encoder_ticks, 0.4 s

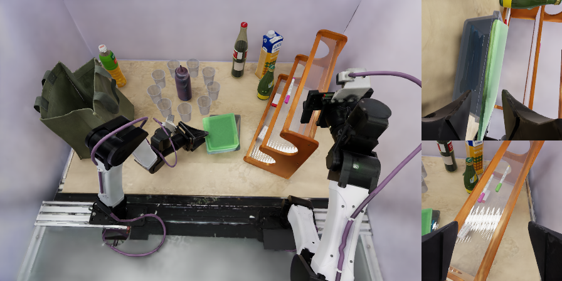R joints -15 43 68 -38 -13 -8, 254 -336 369, 97 -3 -24, 0 -100 9, 90. L joints -33 114 27 73 13 -87, 312 7 59, 65 -71 -25, 17 -18 97, 39. Camera -144 -34 890, 46 1 -89, 2 -100 0
1882,2537,2823,1613,1904,1955,90,1667,3351,2355,2884,2197,1062,39

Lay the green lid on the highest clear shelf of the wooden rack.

1882,2537,2823,1613,1904,1955,90,1664,3361,2386,2856,2175,1060,29
